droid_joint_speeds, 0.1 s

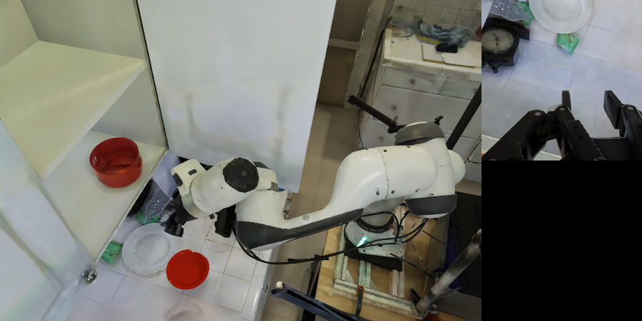R joints -62 -35 89 -102 14 133 18, 567 404 440, 62 -6 -79, -19 95 -23, 35. Camera 229 827 1214, 21 -64 -74, -95 -31 0

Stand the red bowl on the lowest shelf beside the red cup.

[0.02, 0.01, 0.13, -0.26, -0.05, 0.25, -0.16, 0.58]
